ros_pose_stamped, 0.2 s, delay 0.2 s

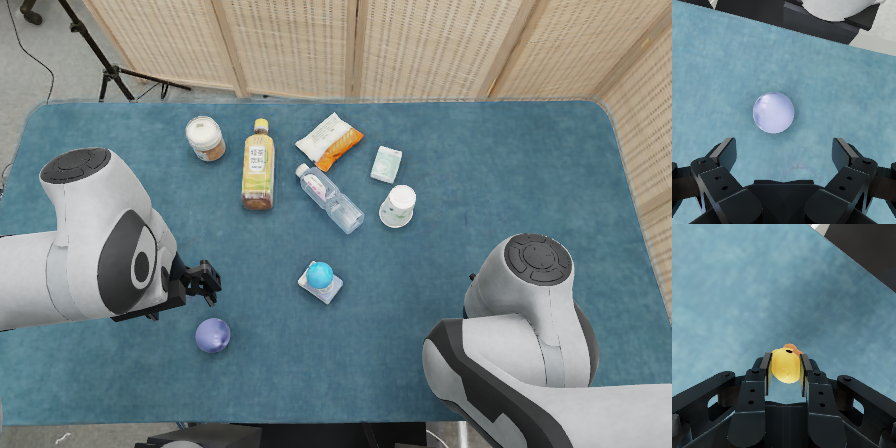R 296 -231 81, -11 -9 -99, -65 76 0, 24. L 280 260 139, -26 -9 -96, -35 94 1, 85. Camera 174 5 842, 37 3 -93, 10 -99 1
right_pose: {position: {x: 0.2964, y: -0.2312, z: 0.0812}, orientation: {x: 0.345, y: -0.936, z: 0.023, w: 0.065}}
right_gripper: {position: 0.0236}
left_pose: {position: {x: 0.2803, y: 0.2604, z: 0.1391}, orientation: {x: 0.176, y: -0.974, z: 0.023, w: 0.140}}
left_gripper: {position: 0.0846}

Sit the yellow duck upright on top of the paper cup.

right_pose: {position: {x: 0.3449, y: -0.2058, z: 0.1142}, orientation: {x: 0.345, y: -0.936, z: 0.023, w: 0.067}}
right_gripper: {position: 0.0000}
left_pose: {position: {x: 0.2803, y: 0.2603, z: 0.1391}, orientation: {x: 0.176, y: -0.974, z: 0.023, w: 0.140}}
